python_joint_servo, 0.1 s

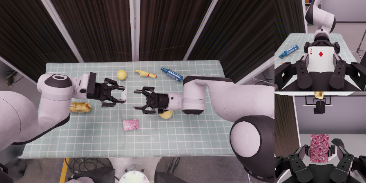R joints -21 34 23 -130 83 91 -26, 444 26 191, -8 98 16, -100 -8 0, 70. L joints 39 1 -32 -144 -75 105 97, 444 89 238, 7 -93 -35, -100 -8 1, 51. Camera 189 -4 894, 39 4 -92, 9 -100 0
right.servo_j([-0.366, 0.592, 0.394, -2.268, 1.450, 1.588, -0.447])
right.gripper.move(0.070)
left.servo_j([0.687, 0.013, -0.566, -2.506, -1.311, 1.838, 1.695])
left.gripper.move(0.051)

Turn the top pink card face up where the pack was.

right.servo_j([-0.321, 0.330, 0.399, -2.422, 1.404, 1.810, -0.322])
left.servo_j([0.639, -0.052, -0.609, -2.533, -1.135, 2.134, 1.556])
left.gripper.move(0.035)
